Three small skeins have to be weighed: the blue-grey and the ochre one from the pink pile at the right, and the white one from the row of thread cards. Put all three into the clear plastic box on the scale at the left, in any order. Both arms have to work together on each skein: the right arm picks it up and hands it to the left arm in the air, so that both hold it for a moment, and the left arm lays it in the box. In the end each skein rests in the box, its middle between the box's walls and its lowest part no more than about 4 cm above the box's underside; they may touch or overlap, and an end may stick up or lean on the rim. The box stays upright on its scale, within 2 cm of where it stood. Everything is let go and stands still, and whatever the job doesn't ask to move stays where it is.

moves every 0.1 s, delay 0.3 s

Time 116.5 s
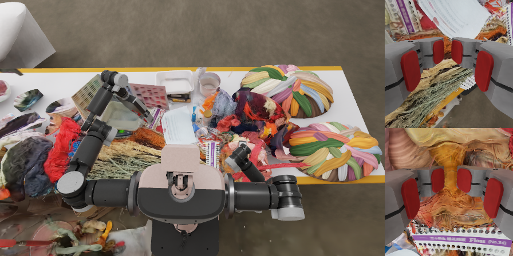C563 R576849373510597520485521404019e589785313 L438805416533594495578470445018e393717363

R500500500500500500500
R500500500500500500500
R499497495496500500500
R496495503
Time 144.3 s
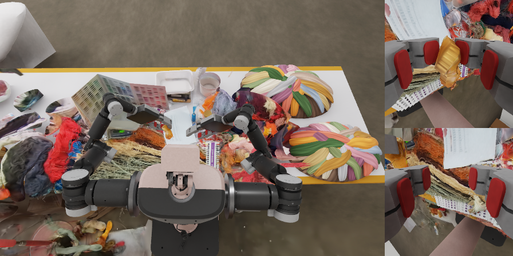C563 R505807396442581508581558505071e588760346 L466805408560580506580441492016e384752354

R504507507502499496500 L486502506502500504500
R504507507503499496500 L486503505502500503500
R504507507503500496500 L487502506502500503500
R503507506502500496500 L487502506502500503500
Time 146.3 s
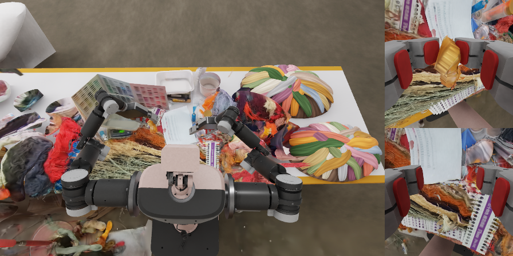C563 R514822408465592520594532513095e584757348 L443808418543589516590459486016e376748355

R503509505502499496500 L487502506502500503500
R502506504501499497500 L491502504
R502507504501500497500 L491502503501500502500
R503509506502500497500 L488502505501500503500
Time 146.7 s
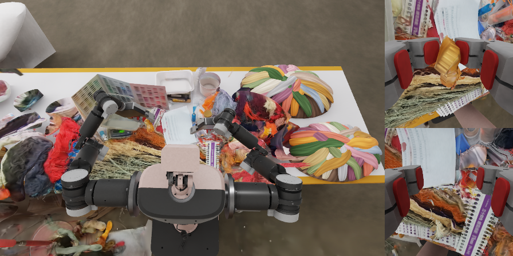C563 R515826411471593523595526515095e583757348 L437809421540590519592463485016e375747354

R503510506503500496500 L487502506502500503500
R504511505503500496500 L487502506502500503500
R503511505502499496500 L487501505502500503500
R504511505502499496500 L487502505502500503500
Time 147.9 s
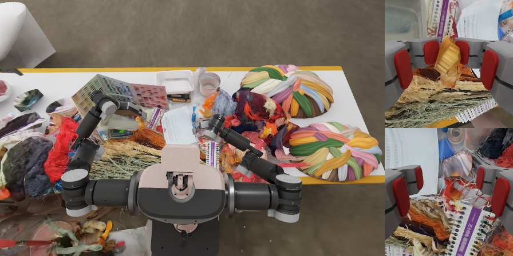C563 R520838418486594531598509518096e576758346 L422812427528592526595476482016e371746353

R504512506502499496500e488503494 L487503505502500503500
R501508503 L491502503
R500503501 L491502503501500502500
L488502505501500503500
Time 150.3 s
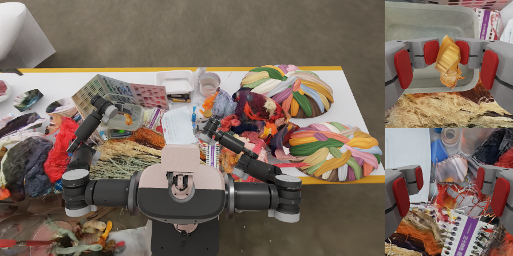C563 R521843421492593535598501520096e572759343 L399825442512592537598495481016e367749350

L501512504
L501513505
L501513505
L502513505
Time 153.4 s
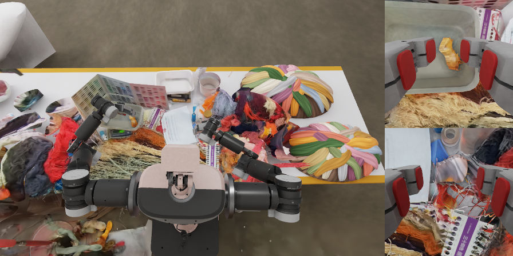C563 R521843421492593535598501520096e572759343 L399824441511592537598496481046e367749350

L499492498
L499493498
L499493498
L499494498
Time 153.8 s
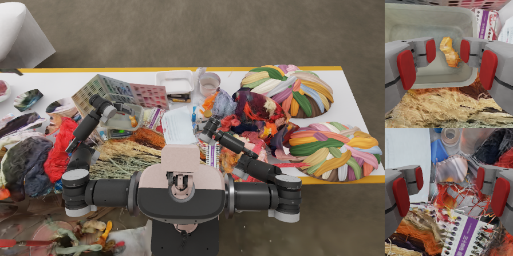C563 R521843421492593535598501520096e572759343 L399820440511592537598496481046e365748350

L499495498
L500495498
L500495499
L499496499
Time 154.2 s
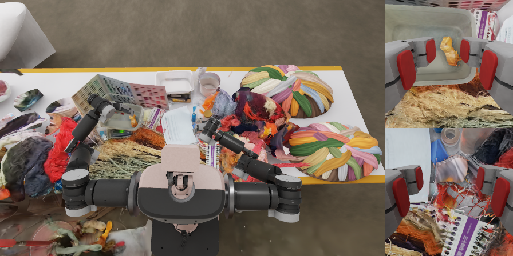C563 R521843421492593535598501520096e572759343 L398817439511592537598496481046e365748350

L499496499
L500497499
L500497499
L499497499
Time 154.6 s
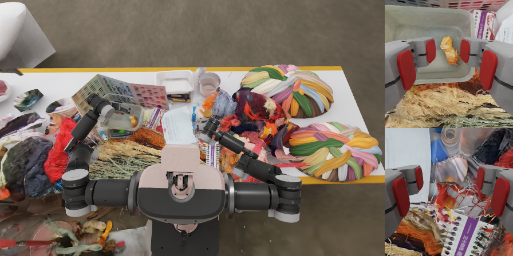C563 R521843421492593535598501520096e572759343 L398816438511592537598496481046e364747350

L500497499
L500498499
L500498499
L499498499
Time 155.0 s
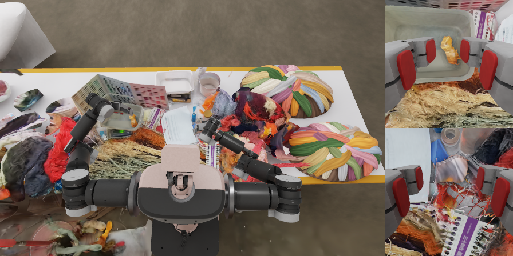C563 R521843421492593535598501520096e572759343 L398814438511592537598496481046e364747350

L500498500
L500497500
L500497499
L500498499
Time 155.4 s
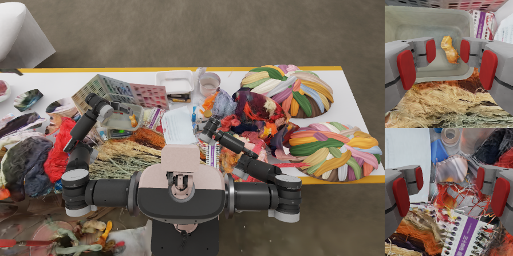C563 R521843421492593535598501520096e572759343 L398813438511592537598496481046e364746350

L499498499
L500498499
hold
hold
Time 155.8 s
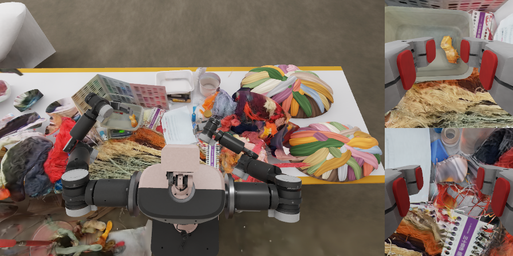C563 R521843421492593535598501520096e572759343 L398813437511592537598496481046e364746350

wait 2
R501504502501501499500
R501508505502502498500
R500510506503502498500
R500509505503501498500
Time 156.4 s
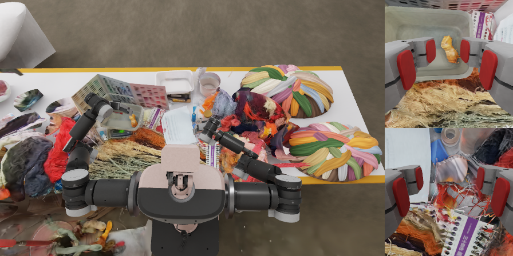C563 R522844422493593536598500519096e571760343 L398812437511592537598496481046e364746350

R501508504502501499500
R500506504501502499500
R501505503
R500504503501501499500
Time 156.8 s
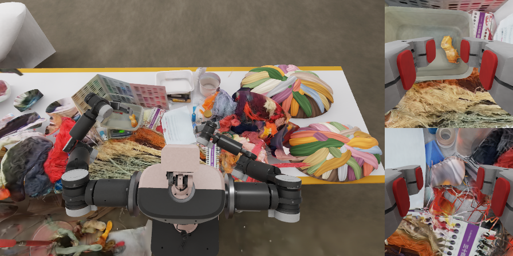C563 R522848424496592539599498517096e570760342 L398812437511592537598496481046e364746350

R500504503
R500505503502500499500
R500504503e496503495
R500504501501501500500
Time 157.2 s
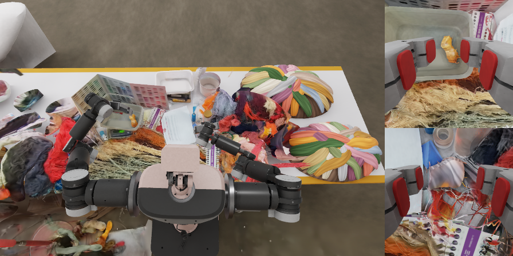C563 R522850425498592540599496515096e568760342 L398812437511592537598496481046e364746350

R499503501
R500504502
R501503502501501499500
R501502502
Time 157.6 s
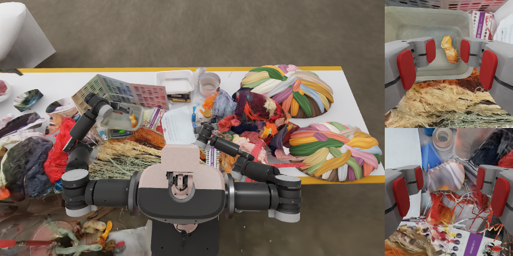C563 R522852426499591542599495514096e567760341 L398812437511592537598496481046e364746350

R500502501
R500502501
R500502501
R500502501501501499500
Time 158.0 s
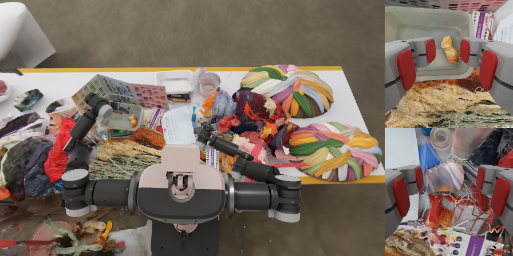C563 R523853427500590543599494513096e566760341 L398812437511592537598496481046e364746350

R500502502
R499502501
R500502501
R500502501
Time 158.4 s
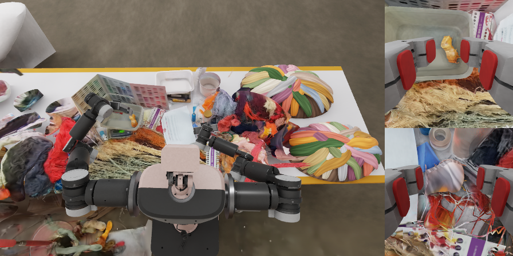C563 R523854427501590543599493512096e565760341 L398812437511592537598496481046e364746350

R500501502501501500500
R500502502
hold
hold
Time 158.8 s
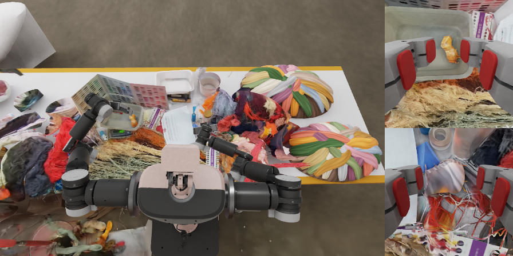C563 R523854428501590544599493512096e565759341 L398812437511592537598496481046e364746350

hold
hold
hold
R500501500
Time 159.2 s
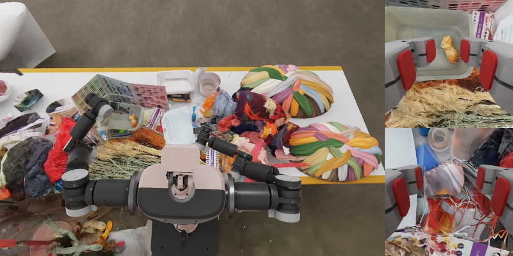C563 R523855429502590544599493511096e565759341 L398812437511592537598496481046e364746350

R499502500
R499502500
R499502500
R499502500
R499502500
R499502500
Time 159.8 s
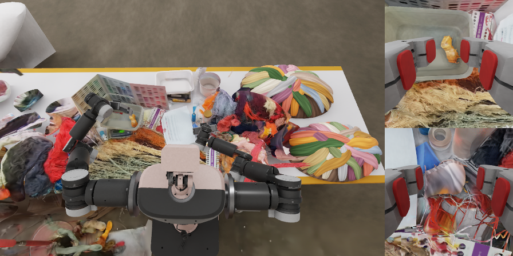C563 R522856428502590544599493511096e564759341 L398812437511592537598496481046e364746350

R499502500
R499502500
R499502500
R499502500
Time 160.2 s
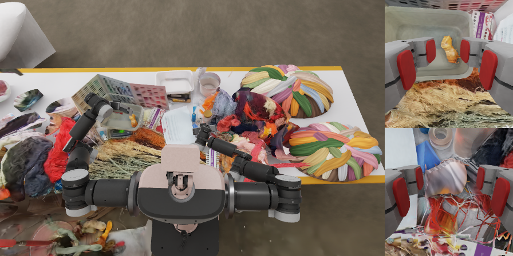C563 R522857428501590544599493511096e564758341 L398812437511592537598496481046e364746350

R499502500
R499502501
R499503500
R498502500
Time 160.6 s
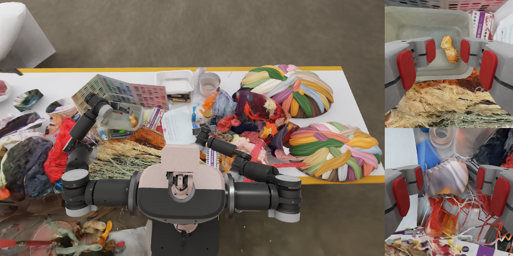C563 R522858428501590544599493511096e563758341 L398812437511592537598496481046e364746350

R498502500
R499502501
hold
R500502500e498503497
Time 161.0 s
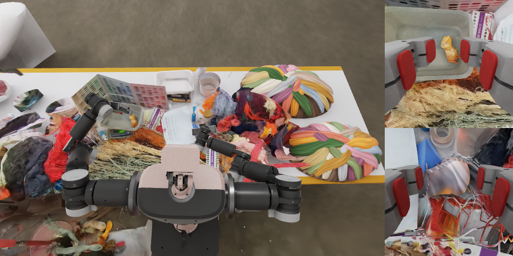C563 R521859428502590544599493511096e562757341 L398812437511592537598496481046e364746350

R499502500e498503497
R499503499
R500503500
R500503500
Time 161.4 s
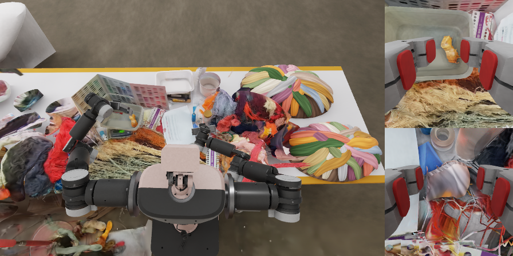C563 R521859429502589545599492512096e561757340 L398812437511592537598496481046e364746350

R500502500
R500502500
R500503500
R500500500
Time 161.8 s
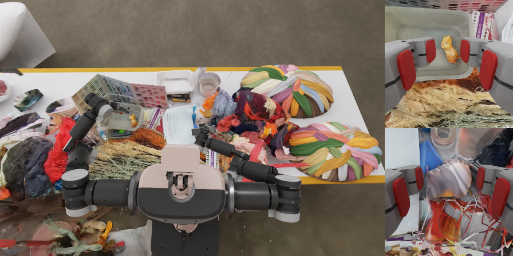C563 R521860429502589545599492512096e561757340 L398812437511592537598496481046e364746350

R500500500
R499501500500500500505
hold
hold
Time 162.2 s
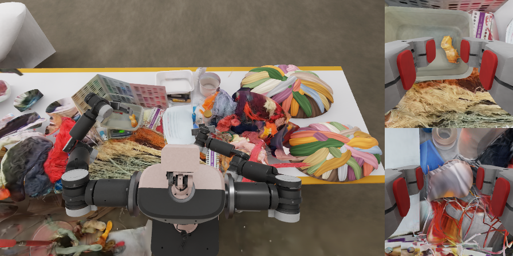C563 R520860429501589545599493512095e560756340 L398812437511592537598496481046e364746350

hold
hold
R501500500502499498489
R501500500504499497489
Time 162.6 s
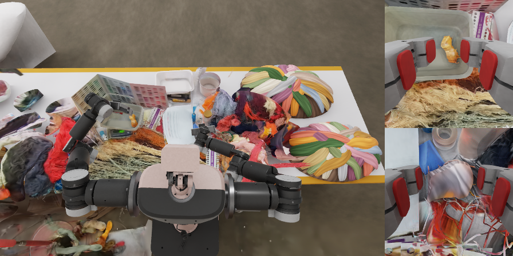C563 R520860430501589545599492512098e560756340 L398812437511592537598496481046e364746350

R500503499504499497509
R500504499502499498500
R500503499502499499500
Re499503497 Le500500500
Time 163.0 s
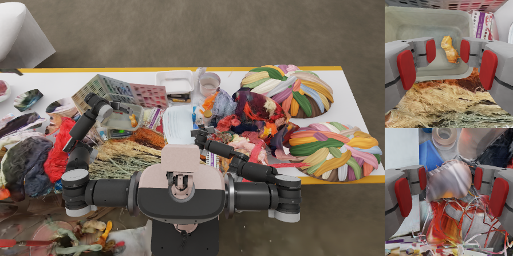C563 R520860429503588548599490512088e560758339 L398812437511592537598496481046e364746350

R501502499501500499500e496500497
Re497497500 Le500500500
R500502499501500499500
R500501501
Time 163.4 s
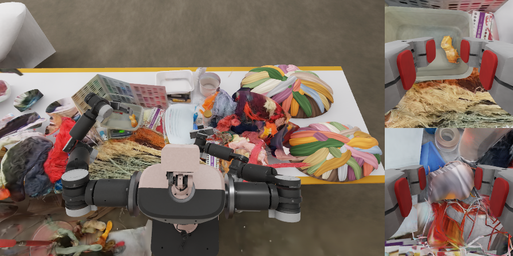C563 R520861430504586551598488512088e560760338 L398812437511592537598496481046e364746350

hold
hold
hold
hold
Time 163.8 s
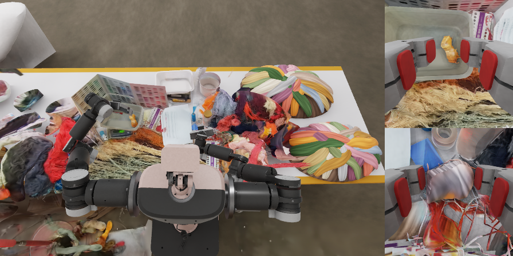C563 R521862429506586551598486512089e559760337 L398812437511592537598496481046e364746350

hold
hold
hold
hold
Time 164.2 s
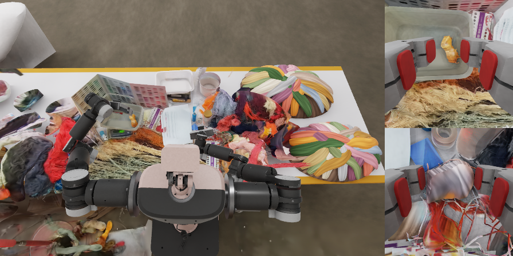C563 R521862429506586551598486512089e559759337 L398812437511592537598496481046e364746350

hold
hold
hold
hold
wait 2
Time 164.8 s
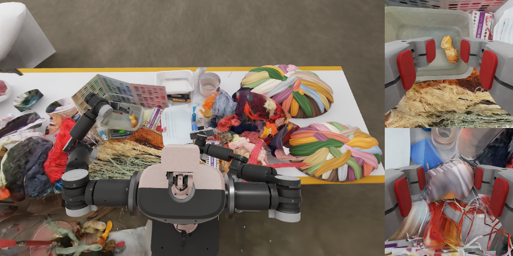C563 R521862429506586551598486512089e559759337 L398812437511592537598496481046e364746350

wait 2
R501500500500500500487
R501500500500500500487
R501498499
R502494499
R502488498
R502483497e503509494
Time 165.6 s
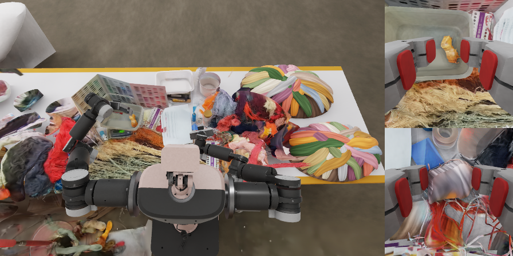C563 R520862429505586551598487512077e559760337 L398812437511592537598496481046e364746350

R502476495e503510492
R502471492
R500482496
R500496499
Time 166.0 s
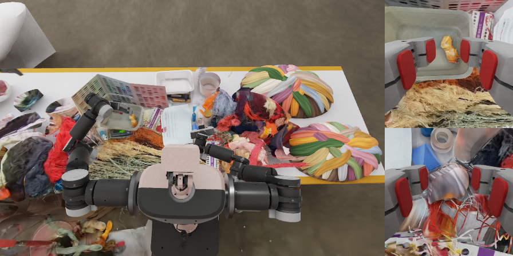C563 R522856428506586551598486512077e561763336 L398812437511592537598496481046e364746350

hold
hold
hold
R500501500500500500516
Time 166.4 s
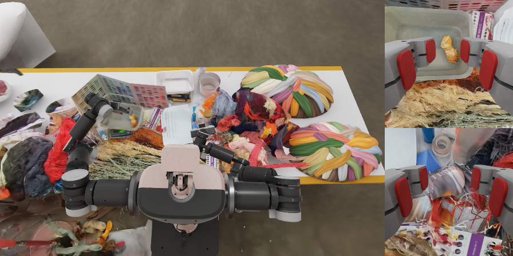C563 R522849427505586551598487512077e562764334 L398812437511592537598496481046e364746350

R500502501500500500516
R501502501500500500505
R500502501
R500502501
R500503500
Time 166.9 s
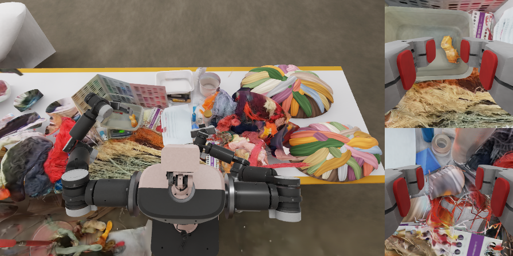C563 R522850427506586551598487512093e562764334 L398812437511592537598496481046e364746350

R500503500
R500502501
R500502501
R500502500
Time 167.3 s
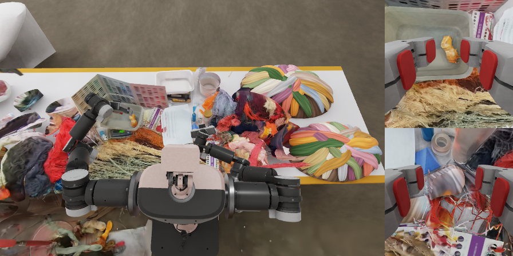C563 R522851427506586551598486512092e562764335 L398812437511592537598496481046e364746350

R500502501
R500502501
R500502501
R500503501
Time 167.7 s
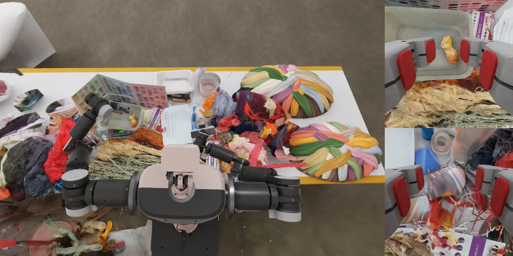C563 R522852427506586551598486512092e562764335 L398812437511592537598496481046e364746350

R500503500
R500502500
R500502501
R500502501
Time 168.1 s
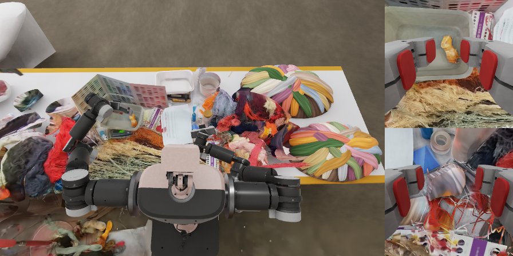C563 R522853427506586551598486512092e562764335 L398812437511592537598496481046e364746350

R500502501
R500502501
R500502501
R500502500
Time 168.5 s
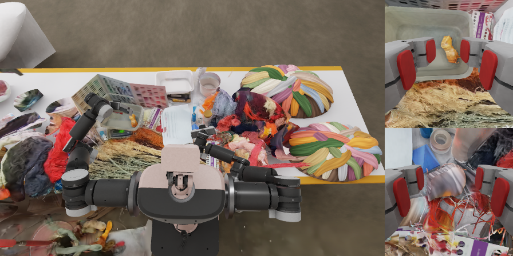C563 R522854428506586551598486512092e562764335 L398812437511592537598496481046e364746350

R500502500
R500502501
R499502501
R499503500
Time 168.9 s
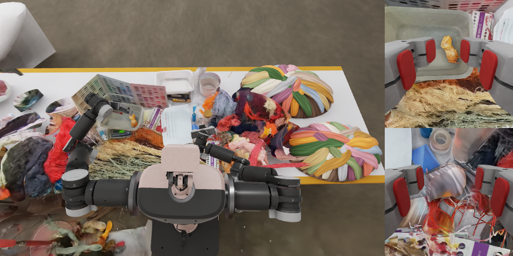C563 R522855428506586551598486512092e562764335 L398812437511592537598496481046e364746350

R500503500
R500502500
R500502501
R500502501
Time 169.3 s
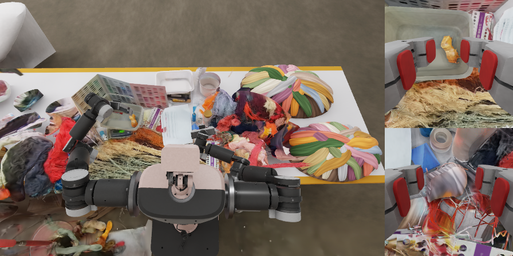C563 R522856428506586551598486512092e562764335 L398812437511592537598496481046e364746350

R500502500
R500502500
R500503501
R500503501
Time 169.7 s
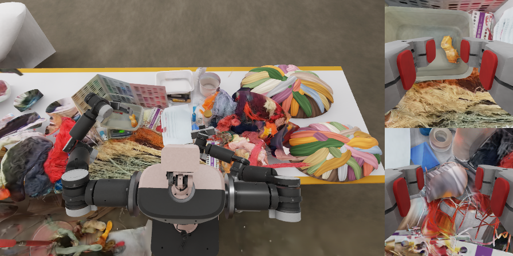C563 R522857428506586551598486512092e562763335 L398812437511592537598496481046e364746350

R499502500
R499502500
R500502501
R500502501
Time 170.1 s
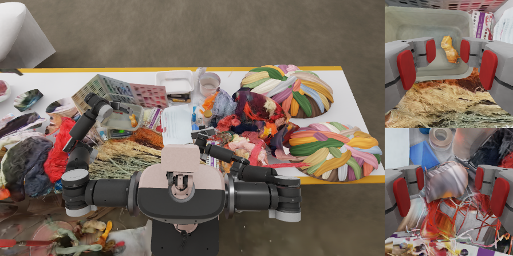C563 R522858428506586551598486512092e561763335 L398812437511592537598496481046e364746350

R500502500
R500502500
R500502500
R500503500
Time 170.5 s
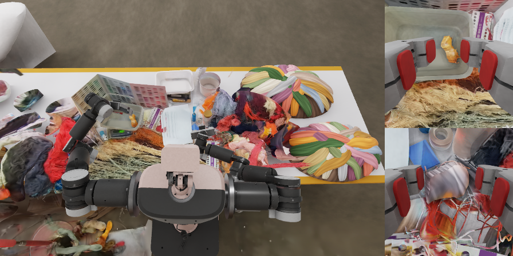C563 R522859428506586551598486512092e561763335 L398812437511592537598496481046e364746350

R499502500
R499501500
R500502501
R500503500
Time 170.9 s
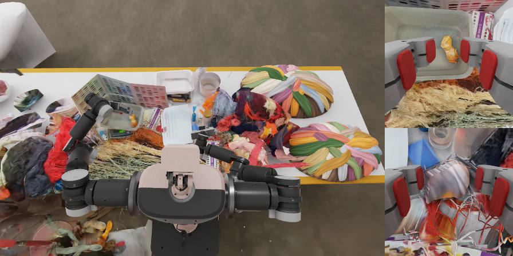C563 R522860428506586551598486512092e561763335 L398812437511592537598496481046e364746350

R500502500
R500502500
R500502500
R500500500
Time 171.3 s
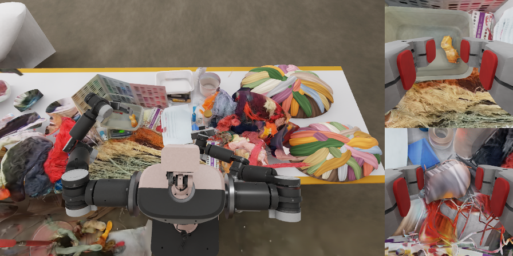C563 R522860429506586551598486512092e561762336 L398812437511592537598496481046e364746350

R500500500
hold
hold
R499500500500500500491
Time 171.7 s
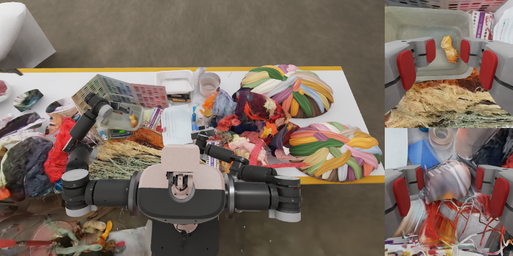C563 R522860429506585552598486512092e561762336 L398812437511592537598496481046e364746350

R498500500500500500491
R497500500
R497500499
R499501500
R500502500
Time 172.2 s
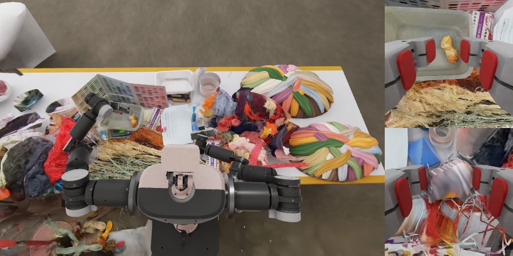C563 R522861429506586551598486512083e560762336 L398812437511592537598496481046e364746350

R500502500
R500502500
Re499499500 Le500500500
hold
